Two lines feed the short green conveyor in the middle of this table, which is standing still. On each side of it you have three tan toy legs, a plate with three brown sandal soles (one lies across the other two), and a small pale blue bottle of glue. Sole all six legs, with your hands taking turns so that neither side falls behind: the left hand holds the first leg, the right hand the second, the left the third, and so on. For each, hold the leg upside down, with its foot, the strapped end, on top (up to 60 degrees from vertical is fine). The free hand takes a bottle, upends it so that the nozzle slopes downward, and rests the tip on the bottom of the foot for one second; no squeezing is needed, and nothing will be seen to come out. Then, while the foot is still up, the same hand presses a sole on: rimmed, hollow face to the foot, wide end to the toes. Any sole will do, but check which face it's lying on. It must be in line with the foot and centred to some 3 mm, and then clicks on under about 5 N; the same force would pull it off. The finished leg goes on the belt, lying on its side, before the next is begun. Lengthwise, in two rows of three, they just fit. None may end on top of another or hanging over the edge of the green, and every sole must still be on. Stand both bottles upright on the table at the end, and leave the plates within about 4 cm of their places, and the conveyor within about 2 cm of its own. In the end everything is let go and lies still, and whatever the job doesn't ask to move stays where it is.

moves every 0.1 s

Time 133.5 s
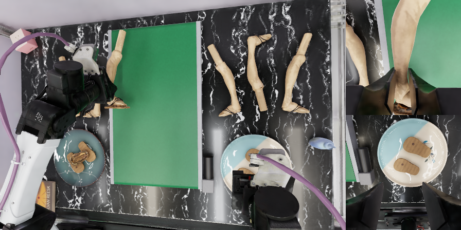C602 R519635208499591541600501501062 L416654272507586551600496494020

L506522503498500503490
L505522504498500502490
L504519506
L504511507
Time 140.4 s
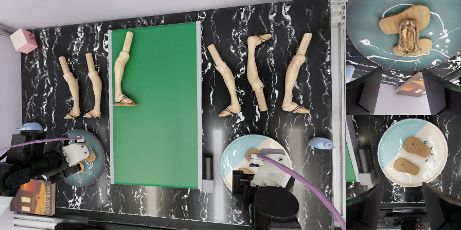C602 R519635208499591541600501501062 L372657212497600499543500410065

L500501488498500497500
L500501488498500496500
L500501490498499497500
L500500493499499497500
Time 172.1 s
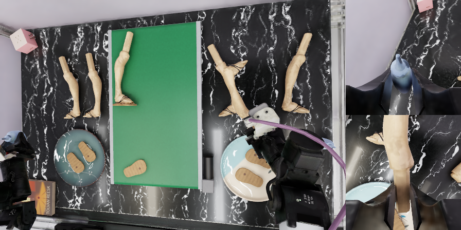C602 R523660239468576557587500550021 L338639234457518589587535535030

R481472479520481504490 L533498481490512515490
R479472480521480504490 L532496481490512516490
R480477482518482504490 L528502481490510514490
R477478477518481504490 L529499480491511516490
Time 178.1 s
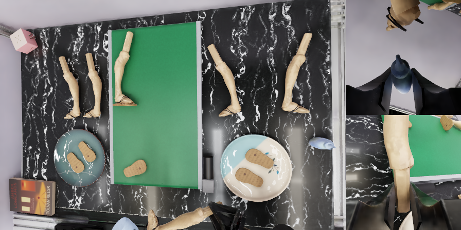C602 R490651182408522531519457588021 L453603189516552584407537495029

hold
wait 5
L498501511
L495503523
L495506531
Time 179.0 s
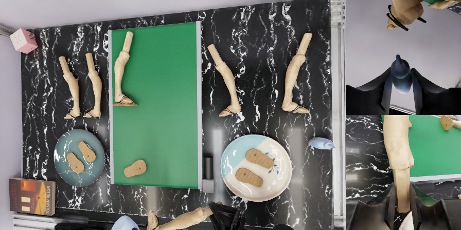C602 R490651182408522531519457588021 L453603190516552584407537495029

L494510533
L497510526499503500490
L504510514499504499490
L508510506499505498490
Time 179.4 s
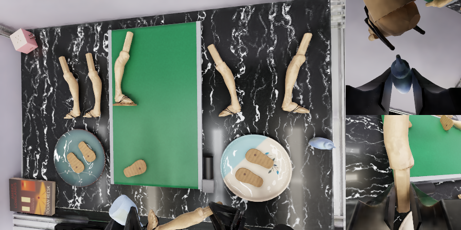C602 R490651182408522531519457588021 L452605199514551585407536493029

L507508501498504498490
L506510500498503499490
L506512500498503500490
L506513500498502500490
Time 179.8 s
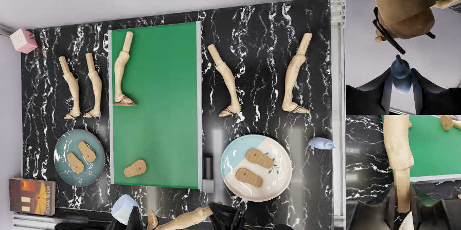C602 R490651182408522531519457588021 L453605200516550585408538494029

L507516500
L508518499498502501490
L509518499498502501490
L507516498498502501490
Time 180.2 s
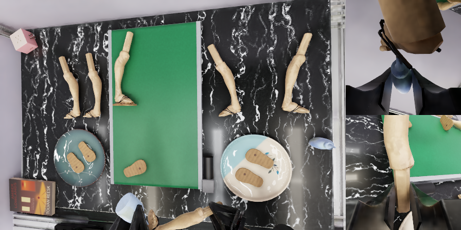C602 R490651182408522531519457588021 L454607200515551585408538494029

L505514498498502501490
L503512498
L502510498
L502510498
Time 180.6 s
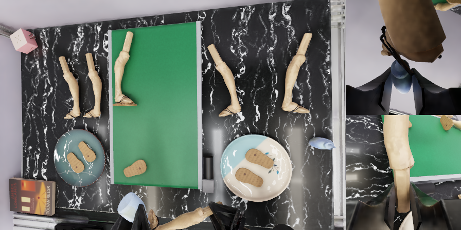C602 R490651182408522531519457588021 L455608200515551585407537494029

L502511498
L502510498
L502507498
R499497500 L502505498
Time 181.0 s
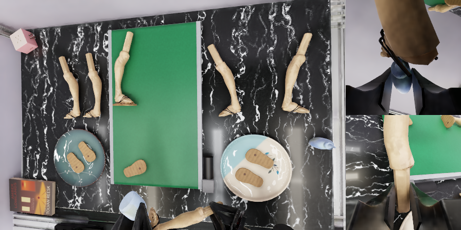C602 R491652182408524531519458589021 L455609200515551585407537494029

R499496500 L502503498
R499496500 L502503498
R499496500 L502502498
R499496500 L501502498
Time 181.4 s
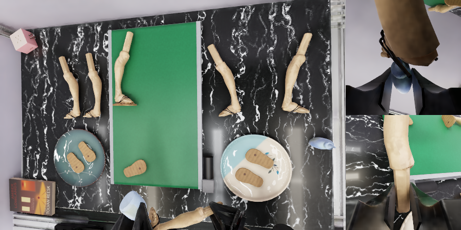C602 R490652182408524531519459589021 L455610200515551585407537494029

R499496501 L501501498
R499496501 L501501499
R499496501
R499496501
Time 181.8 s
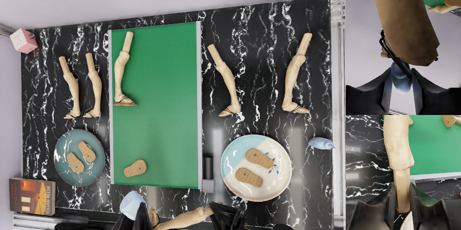C602 R491652182408524531519459589021 L455610200515551585407537494029

R499496501
R499496501
R499496501
R499496501
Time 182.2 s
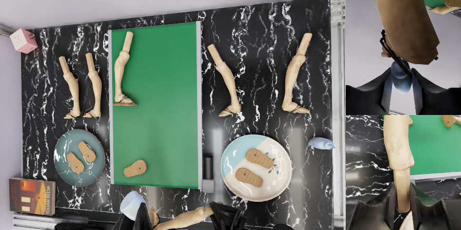C602 R491652182408524531519458589021 L455610200516552584407537495029

R499496501
R499496501
R499496501 L496496500
R499496501 L492492501
R499496501 L488485492
R500497501 L484478484
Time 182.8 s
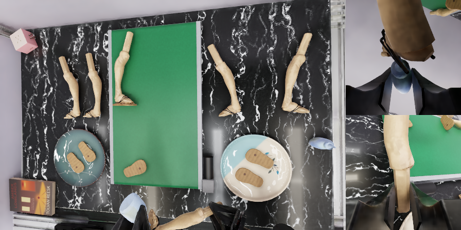C602 R490651182407522531519457588021 L455609198519553582408538497029

L471479482503496497490
R502503500 L458478486505493492490
R502505500498502498490 L453478495506490489490
R503508500497502497490 L447484505509487484490
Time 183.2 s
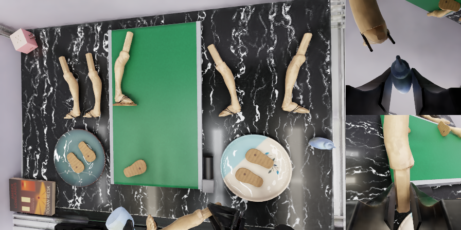C602 R490649182406519530518455588021 L447607191523554581409542497029

R503509499497502497490 L448489512511484480490
R503509500497503497490 L459493513510485483490
R503509499497502497490 L460489517511483479490
R502509499497502497490 L460485521513482474490
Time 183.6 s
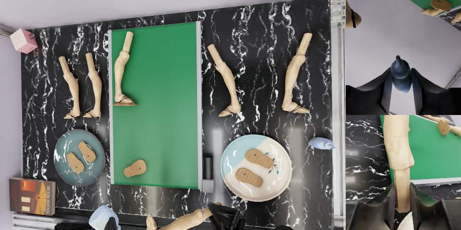C602 R490649182407520530519456588021 L437610191525548584416553494029

R502508499497502497490 L451491523513480471490
R501506499498501498490 L447491524514479469490
R501505499 L449487523514479467490
R500503498 L451489523514479467490
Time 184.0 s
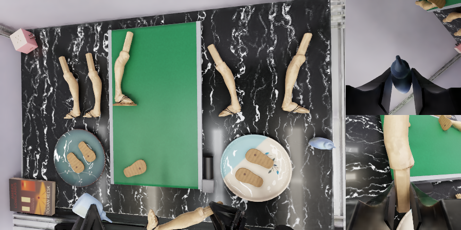C602 R491651183408523532519456588021 L425614195525539589428569490029

R499502498 L451490522513479466490
R499502498 L450491522512479466490
R499502498 L451492521512480465490
R499501499 L452493520511481465490
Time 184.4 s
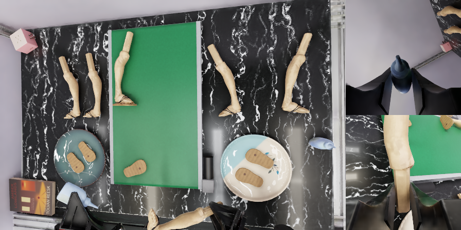C602 R490651182408523531519457588021 L412617200519527595449585486029

L454496520511483465490
L455496519511484465490
R500498501 L455497519511484465490
L456497518511485465490
